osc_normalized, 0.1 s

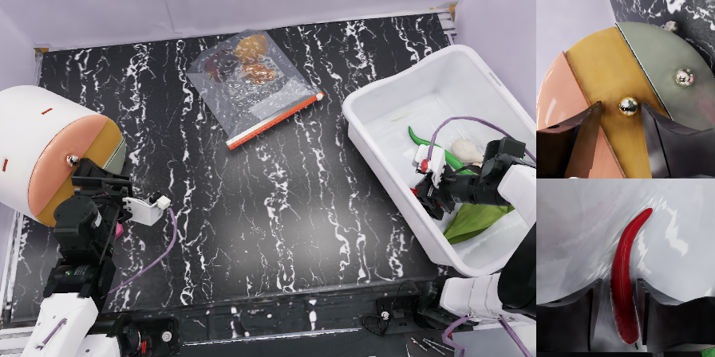R 246 -335 23, 34 61 -71, 87 -49 -1, 41. L 312 342 145, 91 7 -40, -41 25 -88, 51. Camera 17 10 825, 35 -2 -94, -9 -100 -1

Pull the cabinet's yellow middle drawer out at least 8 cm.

[0.000, 0.000, 0.000, 0.000, 0.000, 0.000, 0.04, 0.000, 0.000, 0.000, 0.000, 0.000, 0.000, -0.20]
